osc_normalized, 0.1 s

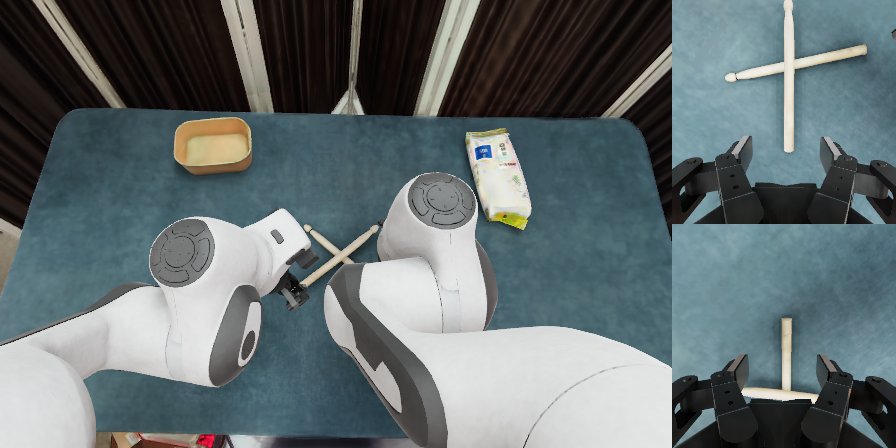R 412 -167 132, 3 3 -100, -76 64 -1, 60. L 405 11 137, 19 -22 -96, -79 -61 -2, 60. Camera 223 -67 837, 37 0 -93, 1 -100 1

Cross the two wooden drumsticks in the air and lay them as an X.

[0.000, 0.000, 0.000, 0.000, 0.000, 0.000, -0.42, 0.002, -0.002, -0.001, 0.004, -0.004, 0.008, -0.41]
